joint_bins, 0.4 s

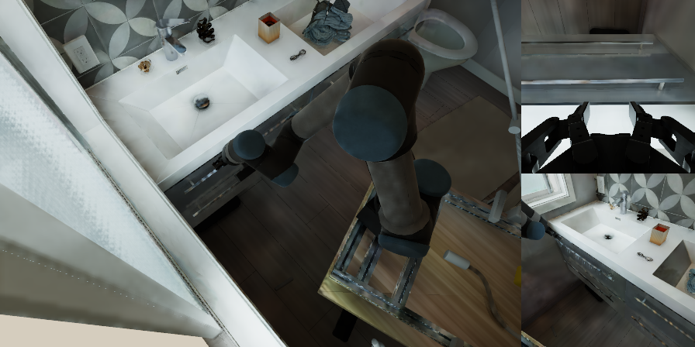R joints -157 -60 126 -181 -101 201, 488 306 1, 46 0 -89, 0 100 0, 52. Camera 4 596 983, 33 -31 -89, -65 -76 2

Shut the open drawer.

done
